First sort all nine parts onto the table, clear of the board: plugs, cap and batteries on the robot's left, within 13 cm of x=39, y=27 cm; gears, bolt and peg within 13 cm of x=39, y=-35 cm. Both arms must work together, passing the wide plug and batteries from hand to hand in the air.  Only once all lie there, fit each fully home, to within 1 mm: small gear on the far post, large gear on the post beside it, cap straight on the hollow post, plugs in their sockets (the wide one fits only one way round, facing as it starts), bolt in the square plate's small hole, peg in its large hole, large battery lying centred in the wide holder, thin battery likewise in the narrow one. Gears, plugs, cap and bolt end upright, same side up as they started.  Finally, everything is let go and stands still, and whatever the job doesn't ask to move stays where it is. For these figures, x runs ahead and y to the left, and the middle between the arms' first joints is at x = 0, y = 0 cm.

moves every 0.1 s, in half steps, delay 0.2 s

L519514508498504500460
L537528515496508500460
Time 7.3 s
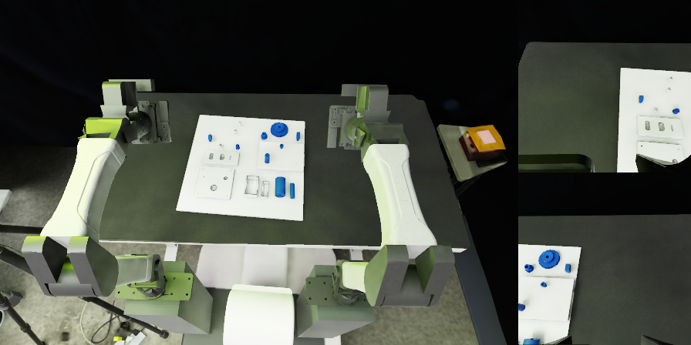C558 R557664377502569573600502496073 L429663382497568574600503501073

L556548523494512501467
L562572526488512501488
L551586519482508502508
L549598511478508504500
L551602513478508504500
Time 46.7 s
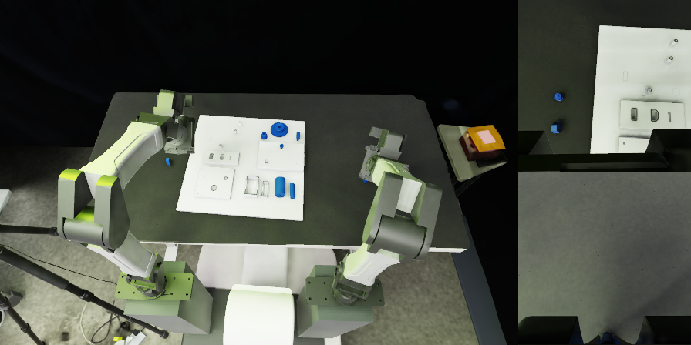C558 R584711378518577561594504467013 L444691388499584555600503497031

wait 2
R502500498500500498517
R500500498500500498517
R500500498500500498516
R501492506
R501490510
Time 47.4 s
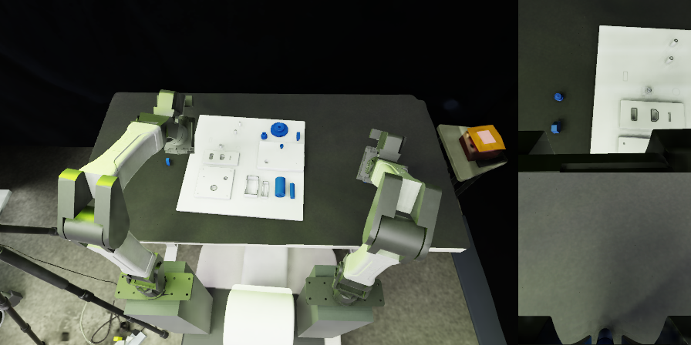C558 R585712376520578559594502466030 L444691388499584555600503497031

R499490510
R499490510
R499472510510498499500
R499454512514498499500
R499440512518498496500
R497440508518498496500
R498446502518498496500
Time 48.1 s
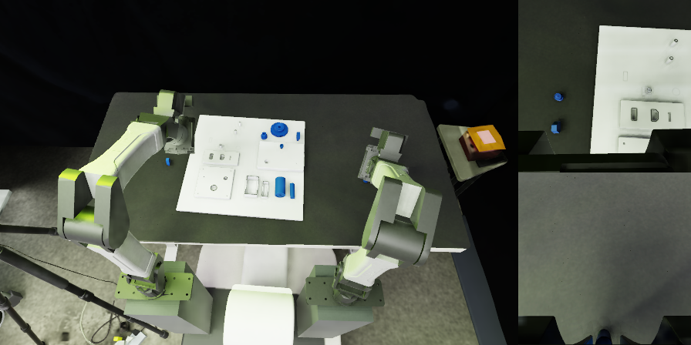C558 R585707377521574564594502466029 L444691388499584555600503497031

R496450500516498497500
R476456502508492499500
R459458506500484502500
R436472518494478503500
R420470539498474500500
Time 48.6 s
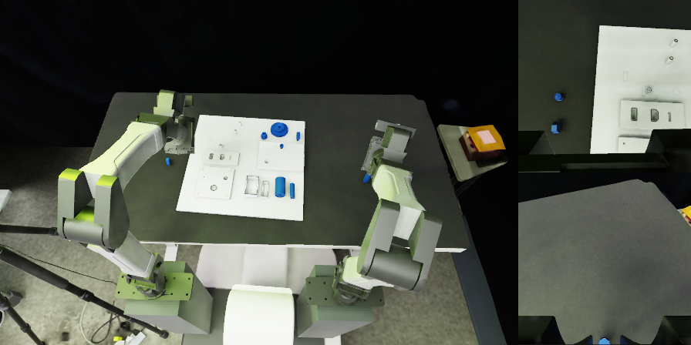C558 R584697377523568570594502467029 L444691388499584555600503497031

R418476545500474500500
R418494537496476500500
R420508535492478501500
R419516535490478501500
R419518535490480501500
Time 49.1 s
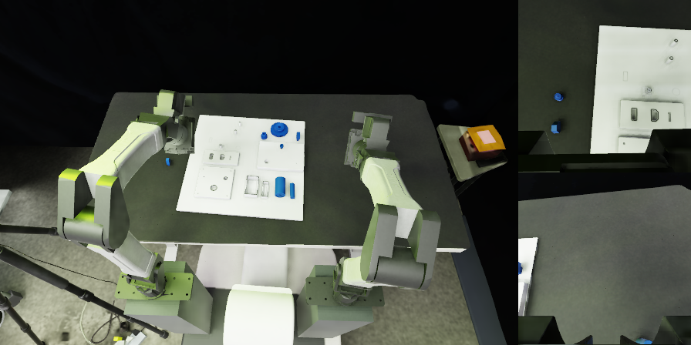C558 R567693383509569572599502486029 L444691388499584555600503497031

R419516535490480501500
R416516537490480501500
R416516537490480501500
R417516535492480499500
R417518535492480499500
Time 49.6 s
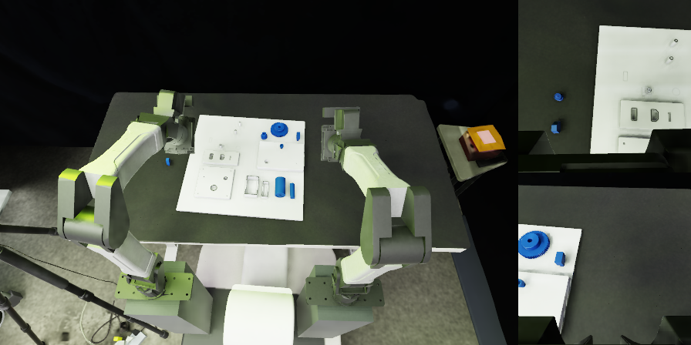C558 R549696389497573568600502503029 L444691388499584555600503497031

R415518532490480499500
R415520534490480499500
R417518533490482501500
R444514523492488501500
R450516520492488501500
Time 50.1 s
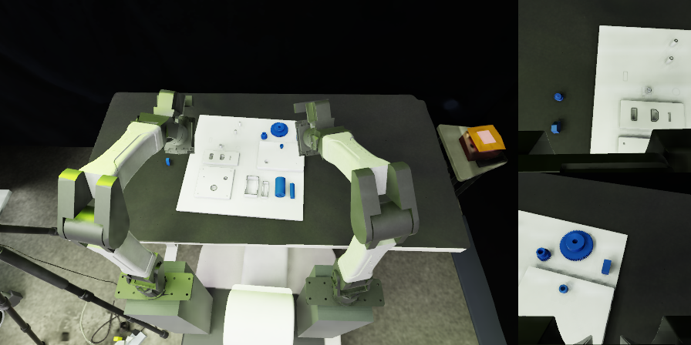C558 R532699396487576564598501518029 L444691388499584555600503497031

R452516520494488501500
R448518519494488501500
R452520516492488499500
R459516512492490499500
R471514509494492499500
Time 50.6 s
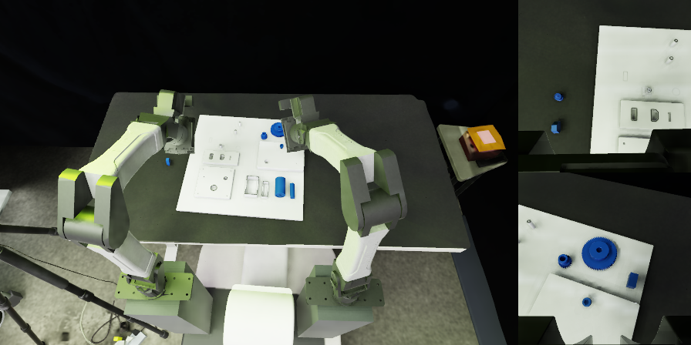C558 R525700399484577561597501524029 L444691388499584555600503497031

R475516510496494502500
R479520512496494502500
R477524514494492501500
R472522516496492502500
R470520515496492502500
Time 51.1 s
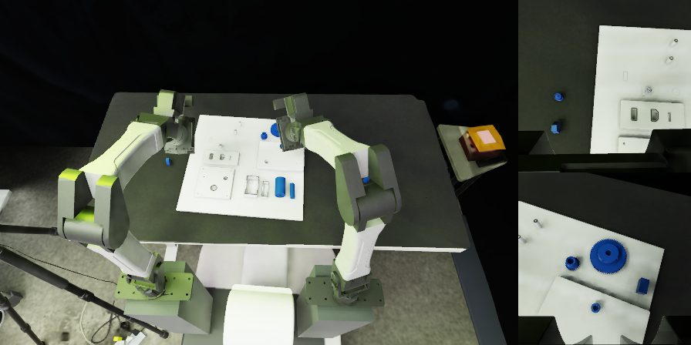C558 R523701400483578560597501526029 L444691388499584555600503497031

R473516514496492502500
R477514512498492502500
R479512508498492502500
R481512506498494502500
R481512506498494502500
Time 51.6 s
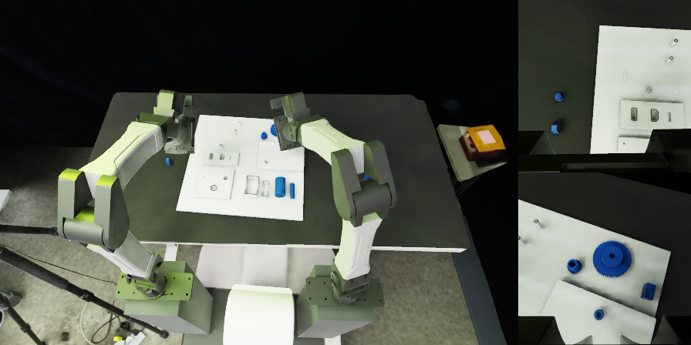C558 R521703402482579559596502527029 L444691388499584555600503497031

R481512506498494502500
R486510505498494502500
R490504503
R496500504
hold
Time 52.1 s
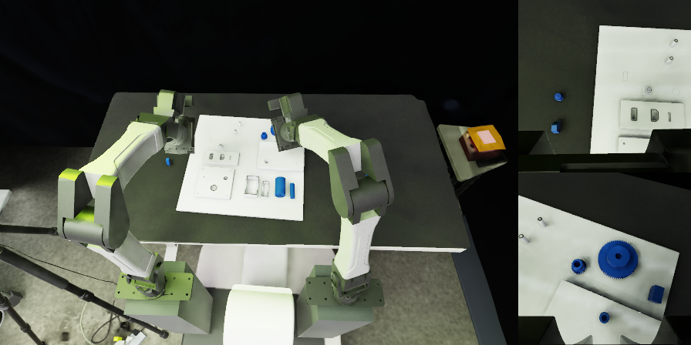C558 R519704402480579558596503529029 L444691388499584555600503497031

hold
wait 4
R494496518
R489494535
R491496527
R495502516
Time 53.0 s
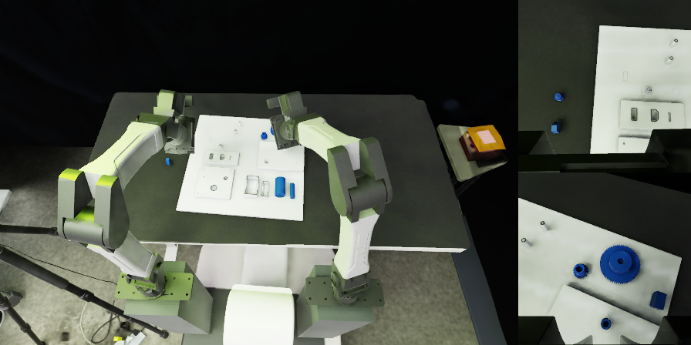C558 R518703406479578559595503530029 L444691388499584555600503497031

R497508510492500497500
R497514508492500497500
R500516504492500497500
R501520494492500497500
R503522490492500497500
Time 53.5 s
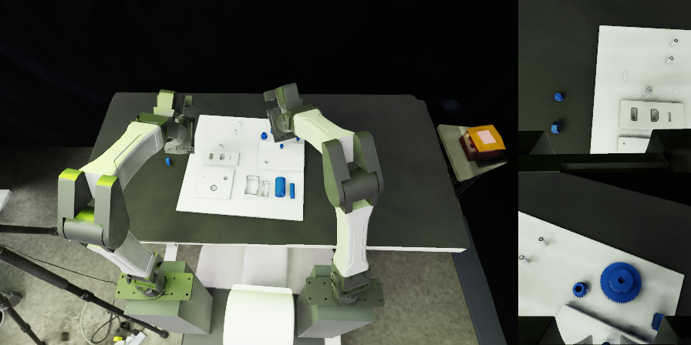C558 R516704410480579558595503530029 L444691388499584555600503497031

R503522486492500497500
R505522484492500497500
R505524484490500497500
R506528482490500497500
R506530480490500495500
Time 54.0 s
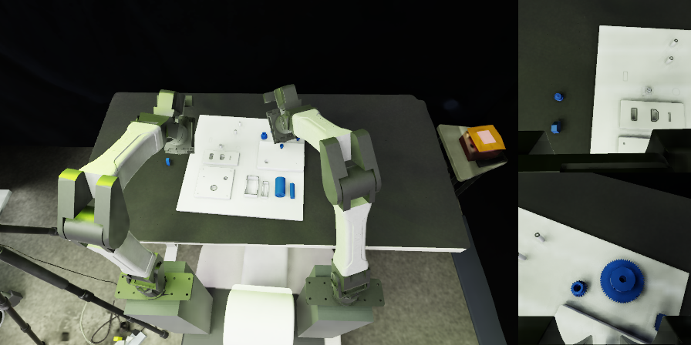C558 R516706410480580556595503530029 L444691388499584555600503497031

R506524480492500497500
R506520480492500497500
R508520481492500497500
R508520483492500497500
R508520481492500497500
R508520483492502497500
R508520483492502497500
R507518485494502497500
R505512488
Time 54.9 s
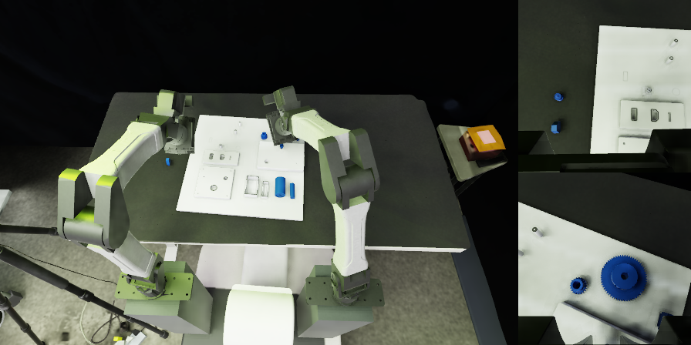C558 R516708409481582554595503530029 L444691388499584555600503497031

R505506494
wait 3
R504500500
R506500503
R506498505502500500471
R504498504502500500471
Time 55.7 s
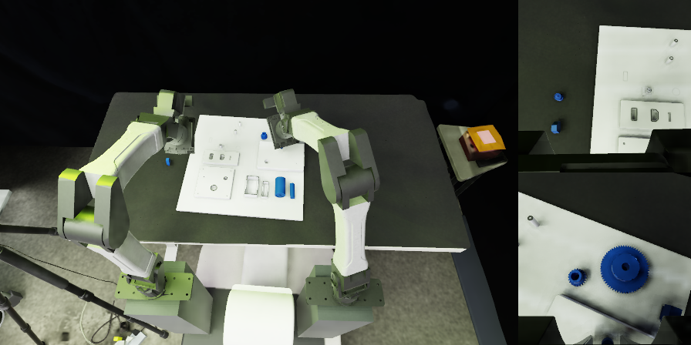C558 R517710407481583552595503530029 L444691388499584555600503497031

R504498504502500500486
R506498505502502500491
R506498505502502500491
R504498504502502500491
R498484504500500500491
R492470503
R491454507
R493442511
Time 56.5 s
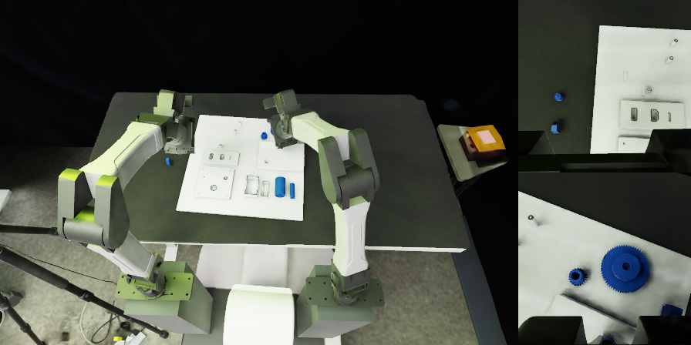C558 R517710407481583552595503530009 L444691388499584555600503497031

R511436513504504502491
R531434513508510503491
R554438507510516503491
R580440499510522503491
R595442495510526501491
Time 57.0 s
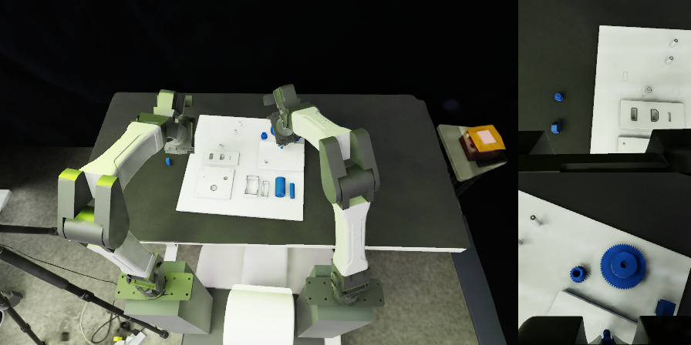C558 R518707406482585549596503529009 L444691388499584555600503497031

R593452490510526501491
R586460486508524501491
R586464486510522501491
R562460498512518501491
R562458498512518501491
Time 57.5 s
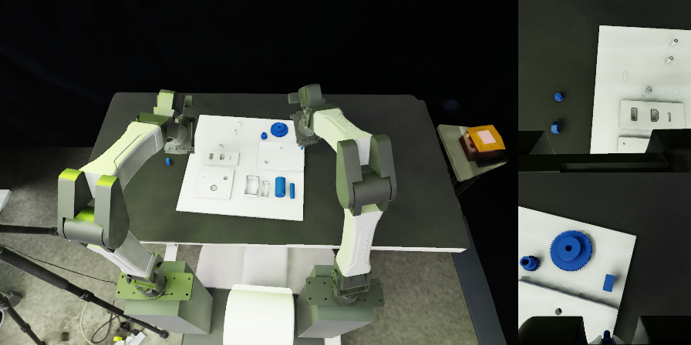C558 R537705403491586551599503514009 L444691388499584555600503497031

R569458496512518501491
R579462489512520501491
R565462496512516501491
R563462496512516501491
R567462494512516499491
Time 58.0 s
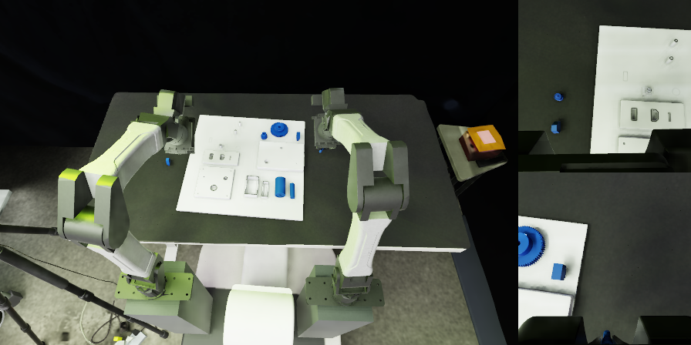C558 R553705400498585552600503500009 L444691388499584555600503497031

R575462489512518499491
R563462496512514499491
R563462496510514499491
R569464494510514499491
R579464489510516499491
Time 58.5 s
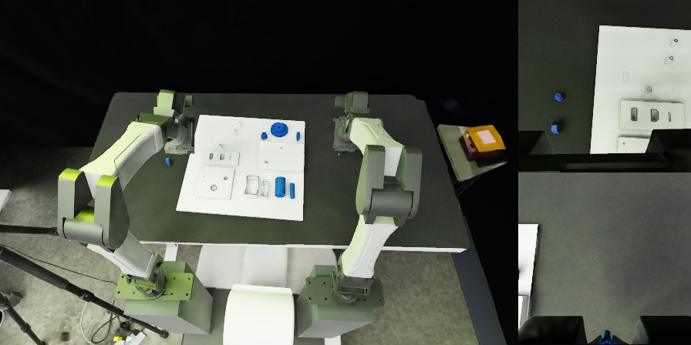C558 R565705397504585553599503488009 L444691388499584555600503497031

R563464492510512497491
R559470493512512497491
R563478494512512497491
R565482490510512499491
R553478493508510499491
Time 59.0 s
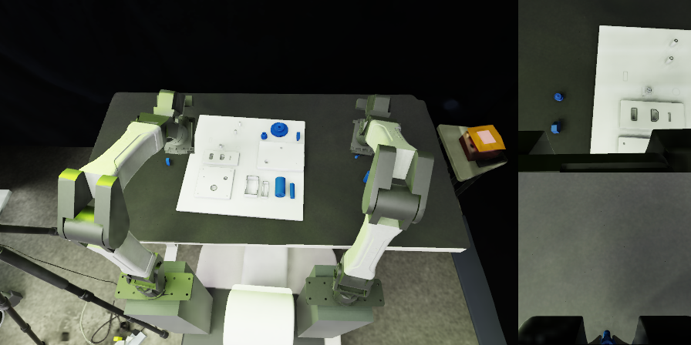C558 R579705394511584552597502477009 L444691388499584555600503497031

R536488499508508499491
R524498504508506499491
R520508502508506499491
R518512498504506500491
R514514497502506500491
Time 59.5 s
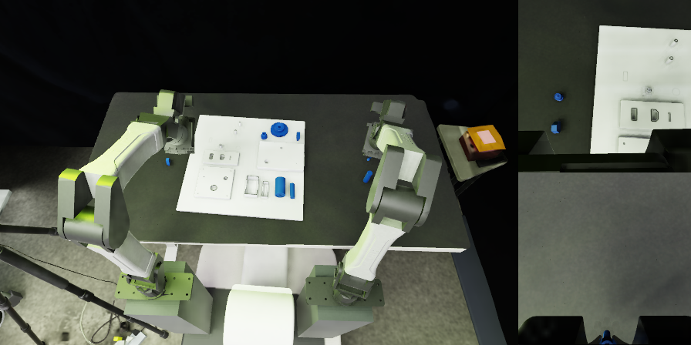C558 R588707393516583554595502470009 L444691388499584555600503497031

R510514501
R506516503
R504512500
R504508500
R504506500500504502491
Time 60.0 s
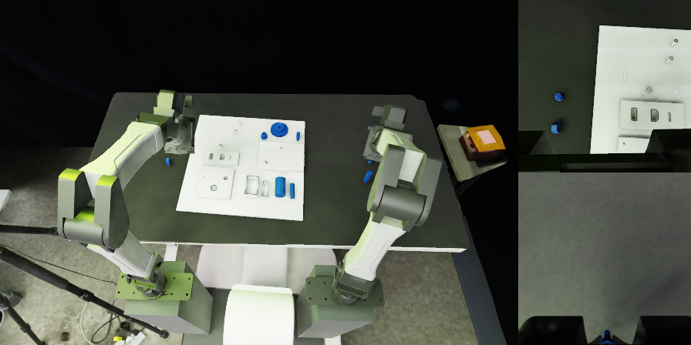C558 R589710392517582554595502468009 L444691388499584555600503497031

R504508500
R504508500
R502508500500504502491
R504504502
R504502502
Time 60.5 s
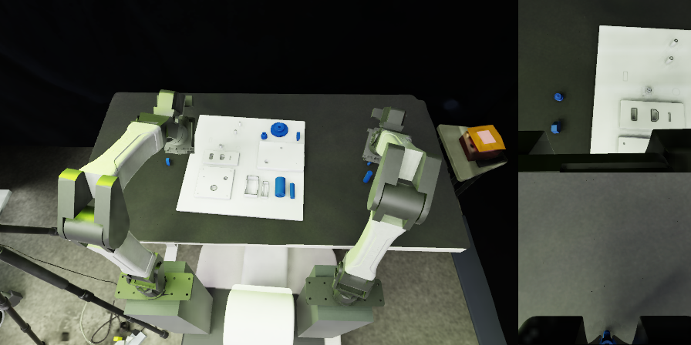C558 R589712392516583553595502468009 L444691388499584555600503497031

R504500502
R504500502
R504500502
R504500502
R504500502
R504500502
R504500502
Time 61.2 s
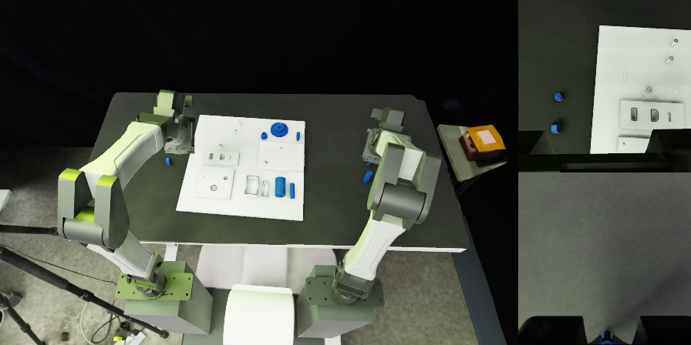C558 R589712392516583553594502467009 L444691388499584555600503497031

hold
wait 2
R502500500498500500491
R500500500496500502491
R500500502490500503491
R498498504484498505491
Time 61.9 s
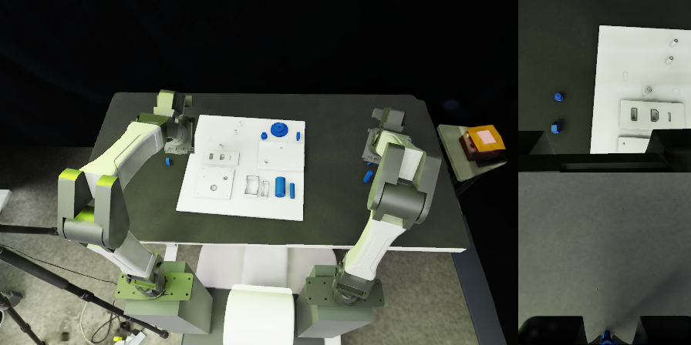C558 R589712392516583553594503467009 L444691388499584555600503497031

R499498506480498504491
R499498506480498504491
R498498504488498501491
R498496504494498499491
R498496502
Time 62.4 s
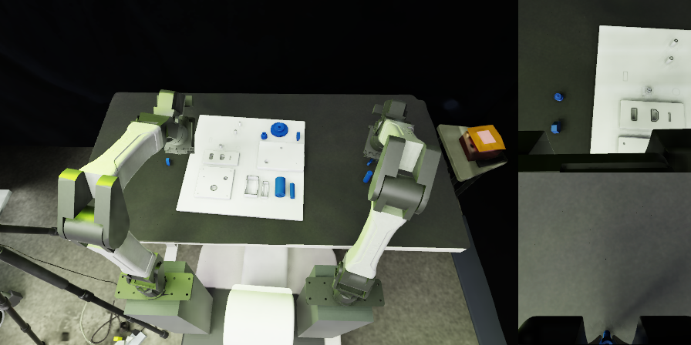C558 R589712393513589543594503466009 L444691388499584555600503497031

R498496502
R498496502
R498496502
R498496502
hold
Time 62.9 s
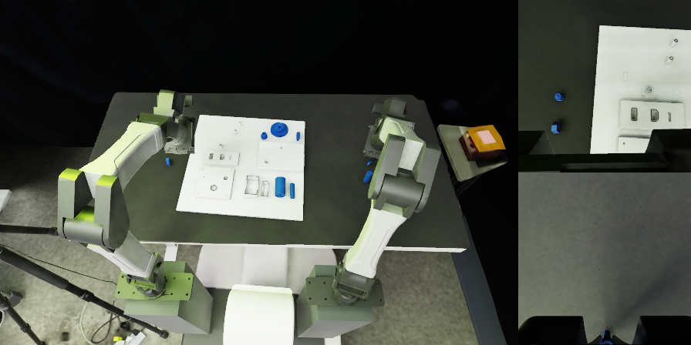C558 R589712393513590542594503466009 L444691388499584555600503497031

hold
hold
hold
hold
hold
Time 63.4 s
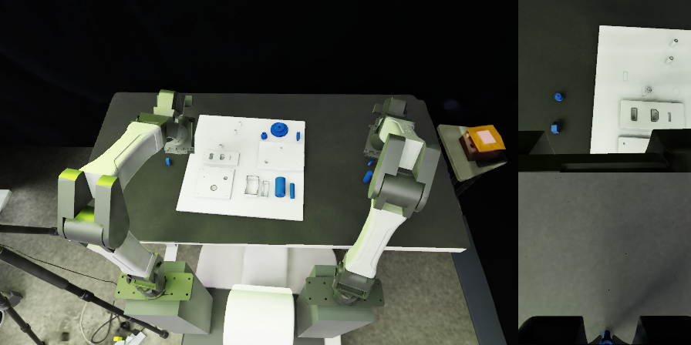C558 R590712393514590541594502466009 L444691388499584555600503497031

R498498502502498500517
R498498502502498500517
R498498502502498500516
hold
hold
hold
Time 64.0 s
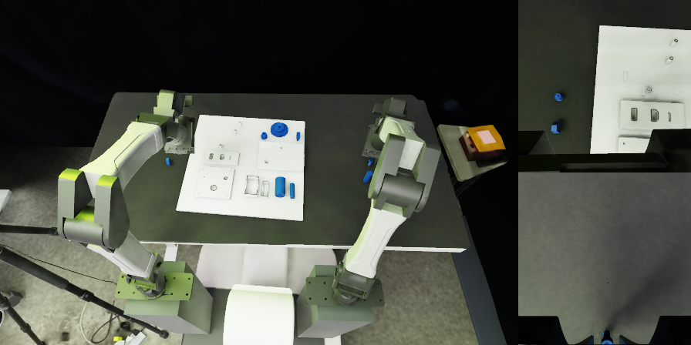C558 R590712392514590541594501466026 L444691388499584555600503497031

hold
R498486502506500499500
R498476500510500499500
R498466498512502497500
R497454494514502495500
R498442498519502494500
R498440498521500494500
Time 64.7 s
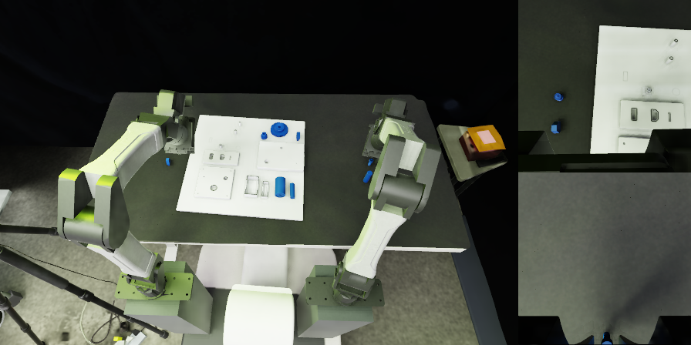C558 R590711393515589544594501466026 L444691388499584555600503497031

R478444500522498496500
R458450502522494496500
R431464506524492496500
R413474510526492496500
R413484504524494498500
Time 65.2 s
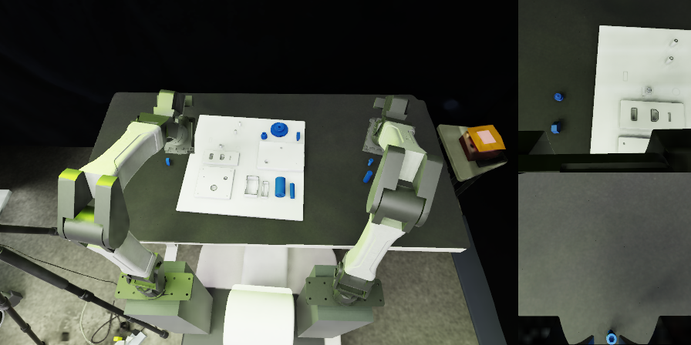C558 R586702395517580558595502470026 L444691388499584555600503497031

R417492503524496498500
R421494503526498498500
R419496503526500498500
R444496495516502499500
R446496495516502499500
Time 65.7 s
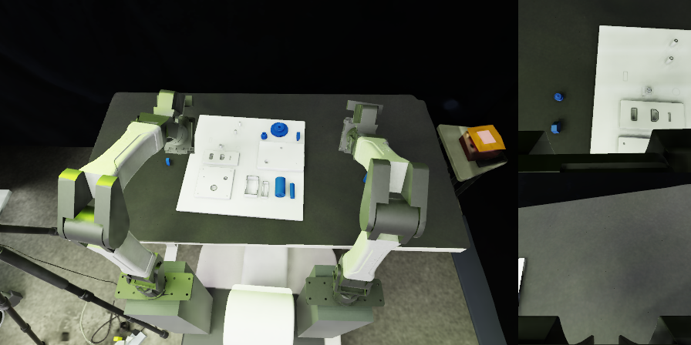C558 R567701400513566574598503480026 L444691388499584555600503497031

R442492503524502498500
R423492505528500499500
R444496495518502500500
R450500493516502499500
R446498501520502498500
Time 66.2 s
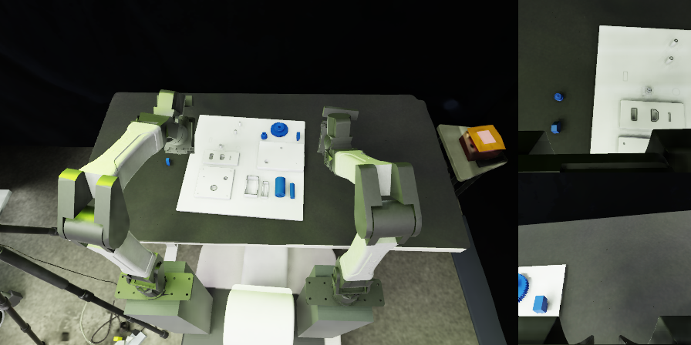C558 R551702402509554583599504487026 L444691388499584555600503497031

R431504504522500498500
R448516495512500499500
R463532491506502499500
R470532493506504497500
R466528495506502497500
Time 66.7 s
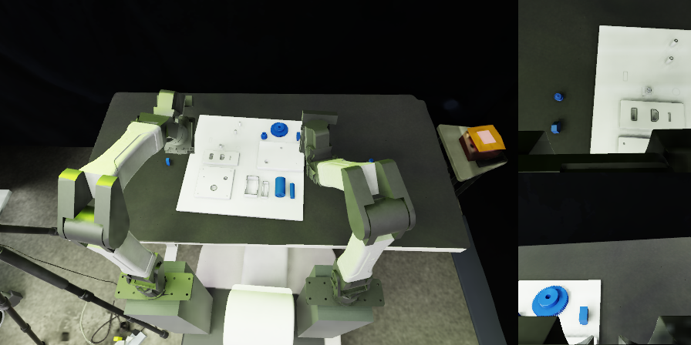C558 R539699405506539592600504492026 L444691388499584555600503497031

R470528493504502498500
R481526492502502498500
R491524491
R497524494498504498500
R498526498
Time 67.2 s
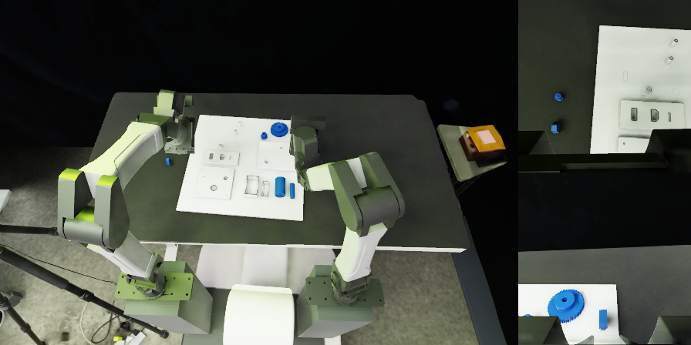C558 R532701407505532595600504494026 L444691388499584555600503497031

R498526502498502498500
R496524504
R495518508502500498500
R495512508
R496508504
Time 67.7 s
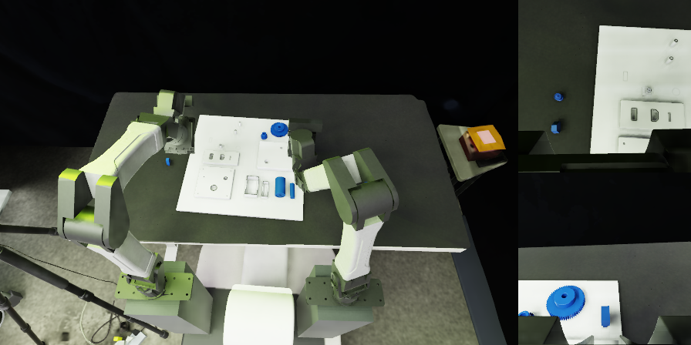C558 R532704408506532595600503493026 L444691388499584555600503497031

R496504502
R496500502
hold
hold
hold
hold
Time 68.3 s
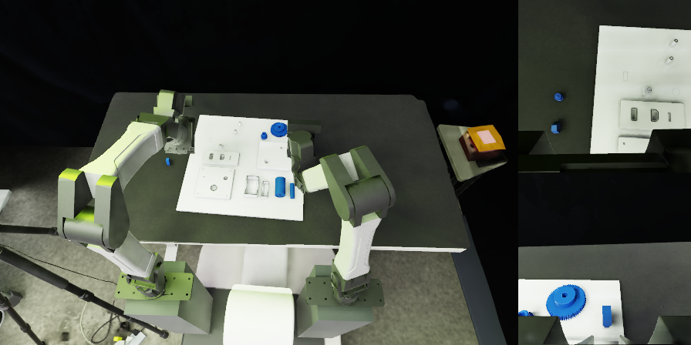C558 R531705408506531595600502493026 L444691388499584555600503497031

R500496502
R500496502
R500496502
R502500522500500500505
R505500539500500500505
R508504539
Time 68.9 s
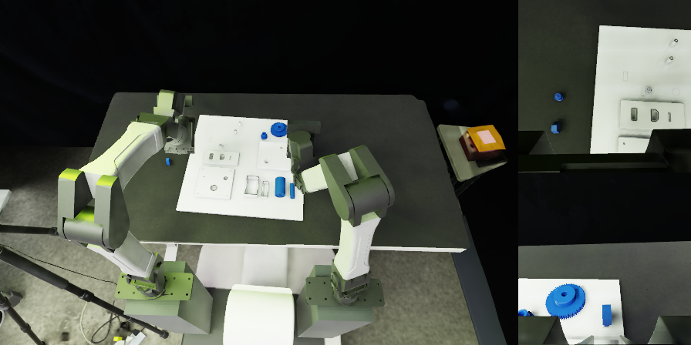C558 R531705409506531595600502493027 L444691388499584555600503497031

R509512529496498500500
R514522523492498499500
R512522517492498501500
R509522511492496501500
R507522509490494501500
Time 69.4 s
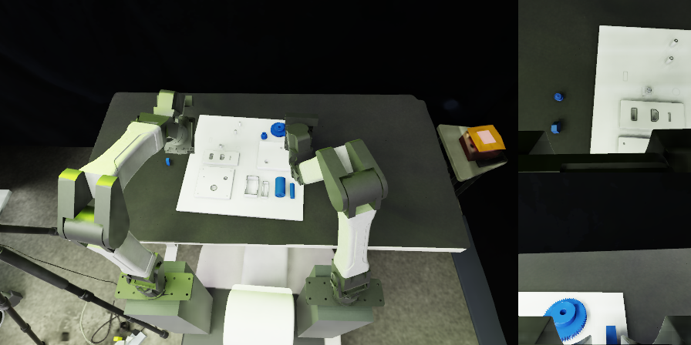C558 R531706416507531595600502492030 L444691388499584555600503497031

R507520507492494501500
R508520503492496501500
R506522499490496503500
R506520499492496503500
R506518499494496503500
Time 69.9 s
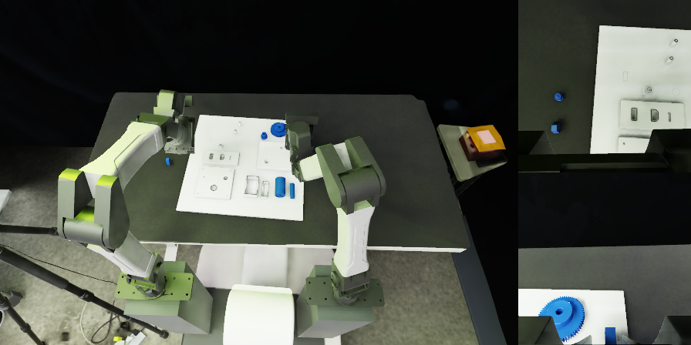C558 R531709417505534594600501494030 L444691388499584555600503497031

R506518499494496503500
R506516499494498503500
R508512499494498501500
R508510499
R508508499
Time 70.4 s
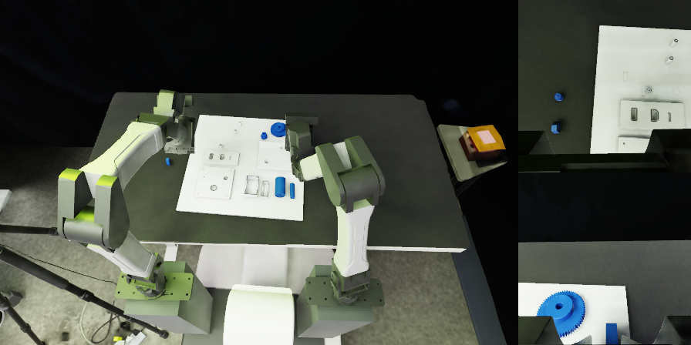C558 R531710417504536593600501495030 L444691388499584555600503497031

R508508499
R506506499
R502504500
hold
hold
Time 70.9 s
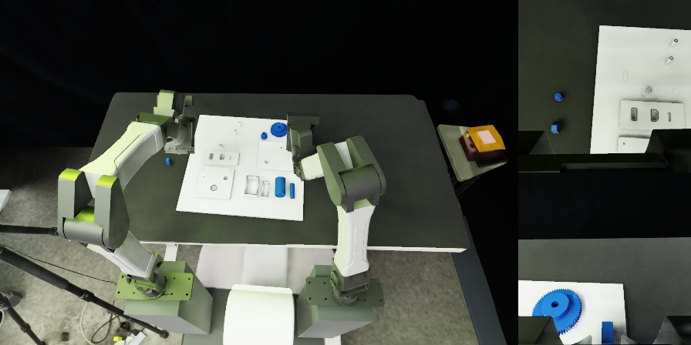C558 R532711417504538593600502495030 L444691388499584555600503497031

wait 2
R502500500
R504500500
R504498500502500500470
R502498500502500500470
R500500500500500500485
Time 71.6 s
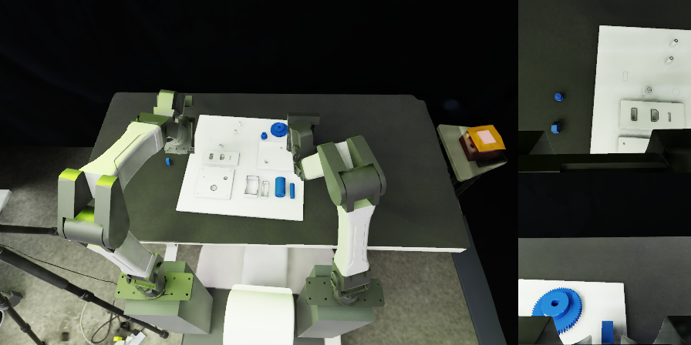C558 R532711417503538592600502496016 L444691388499584555600503498031

R500500500500500500491
R500498500502500500491
R500498500502500500491
R494488497 L524496500494488497500
R488476497500498500491 L546492500486476495500
R488466497 L570486506483464492500
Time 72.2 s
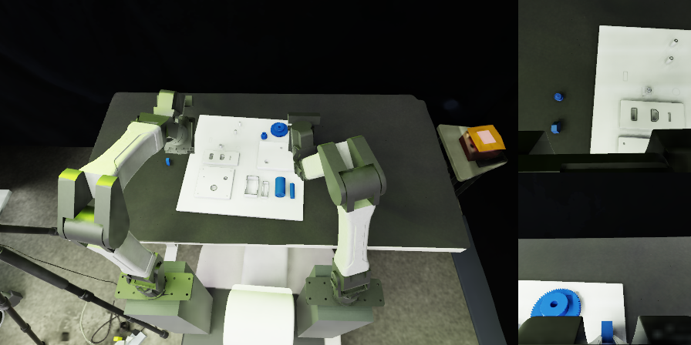C558 R532711417503538592600502496009 L444691387498585553600503498031

R492452497 L577478515487454491500
R483438490508490501491 L577476517489448489500
R467426485514482503491 L575478517489446489500
R445426469516470505491 L573480517489446489500
R428440449516462503491 L571484516489448491500
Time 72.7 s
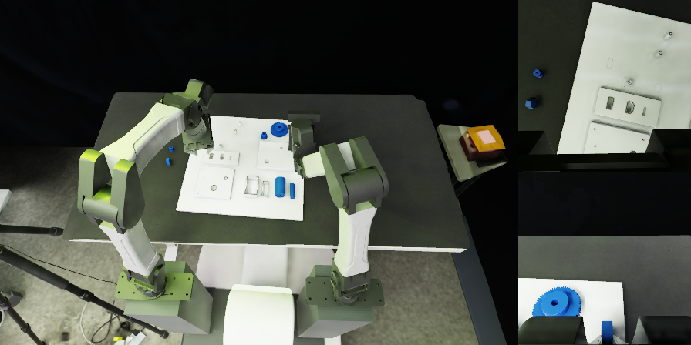C558 R532707416501539592600502498009 L459689385492593537598501519031

R430462449512464501491 L555488517493458491500
R427472443510462501491 L557488517495460491500
R425472441512460501491 L559486511491460493500
R433468446512464501491 L555490511493466493500
R427466443514462503491 L561492512493464491500
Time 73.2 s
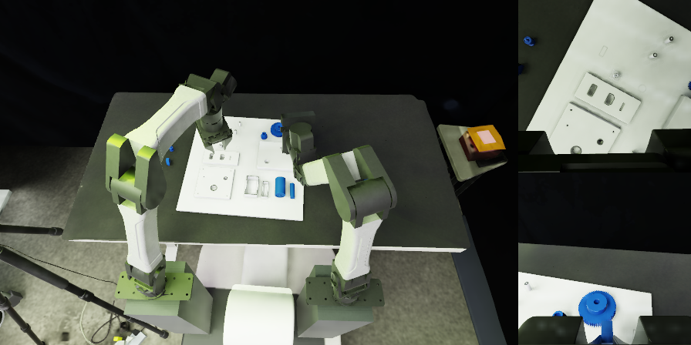C558 R520701409481531593598505518009 L470686386486596523590502544031

R425466439514460503491 L564492508489462491500
R433472444512464501491 L559494511491466491500
R429472441512462501491 L557502511497470486500
R427470437514460503491 L552508507499474484500
R435470442514464501491 L540508504501478486500
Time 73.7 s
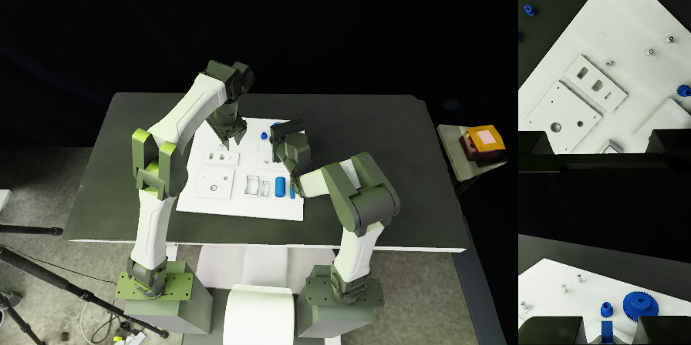C558 R508698401460525588592506539009 L480685387485598515580503560031

R439472444512466501491 L532506505501486490500
R447474447512470501491 L522506504501492492500
R450474449512472503491 L516506501498496496500
R456476454510476501491 L514506501
R467478461508480501491 L512506501
